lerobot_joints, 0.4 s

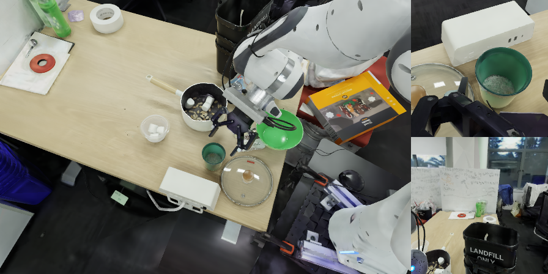R joints -11 21 -10 -136 67 119 26, 458 -1 93, 15 76 -63, 98 -20 -1, 89. Camera 307 313 846, 25 -37 -89, -83 -56 0
{"j1.pos": -10.9, "j2.pos": 20.8, "j3.pos": -10.2, "j4.pos": -136.2, "j5.pos": 67.1, "j6.pos": 118.7, "j7.pos": 25.6, "grip.pos": 100}

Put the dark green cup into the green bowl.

{"j1.pos": -8.9, "j2.pos": 25.0, "j3.pos": -6.6, "j4.pos": -135.2, "j5.pos": 72.2, "j6.pos": 123.0, "j7.pos": 22.9, "grip.pos": 100}
